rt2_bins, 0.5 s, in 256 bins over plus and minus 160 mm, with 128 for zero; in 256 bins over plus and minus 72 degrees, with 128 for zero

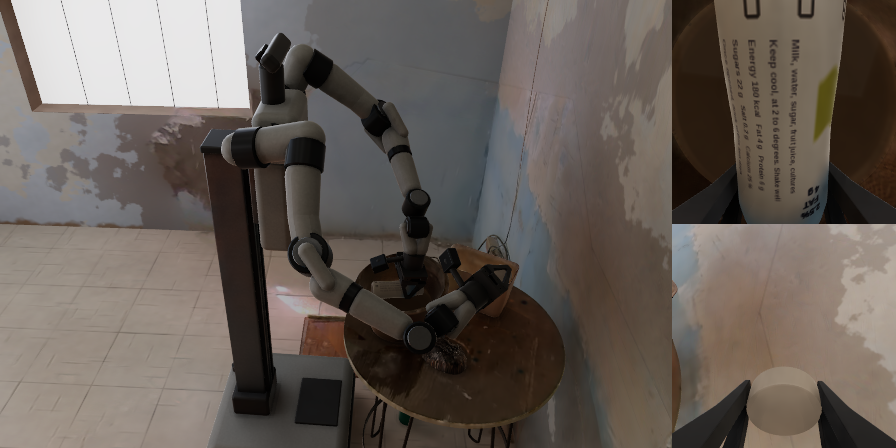R 577 -327 354, 66 75 -1, 37 -31 88, 40. L 389 -138 131, -10 1 -99, -19 98 3, 45. Base. Camera 303 -1325 1150, -7 82 -56, 100 9 0

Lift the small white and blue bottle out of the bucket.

0 128 128 128 128 128 128 151 134 129 200 120 147 148 254 128 128 128
